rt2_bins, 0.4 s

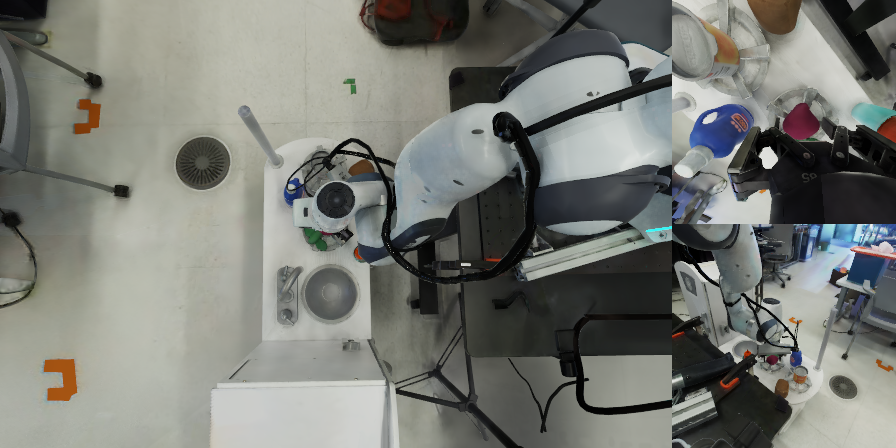R 608 37 42, 6 0 -100, -73 68 -5, 75. Camera 581 166 1035, 0 -13 -99, -100 -3 0

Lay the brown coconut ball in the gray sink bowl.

0 129 128 128 128 128 129 39
